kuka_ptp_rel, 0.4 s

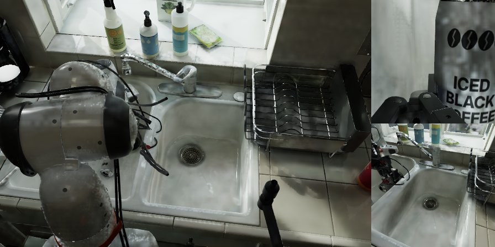R joints 15 6 2 -137 -9 142 21, 473 128 -54, -1 -9 -100, -4 100 -9, 57. Camera -159 -222 919, 60 12 -79, 20 -98 0

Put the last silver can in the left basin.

PTP_REL {A1 -0.18, A2 3.13, A3 -0.04, A4 -0.02, A5 -0.67, A6 2.89, A7 0.45}
GRIP(56.2)
